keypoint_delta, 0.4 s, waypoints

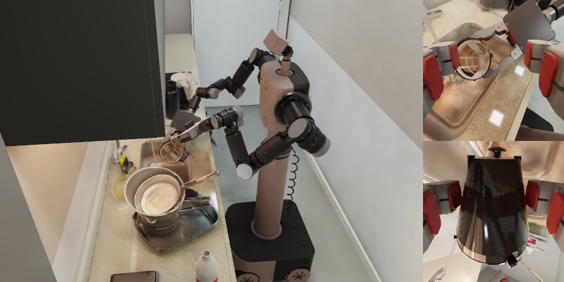R -213 1185 1588, -34 51 -79, 94 24 -26, 88. L -139 1010 1527, -38 61 69, 77 -20 60, 104. Camera 1190, 0 56 83, 100 0 0

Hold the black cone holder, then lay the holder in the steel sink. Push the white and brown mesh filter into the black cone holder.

R472534483553586558452540557 L500500500503499503496501497
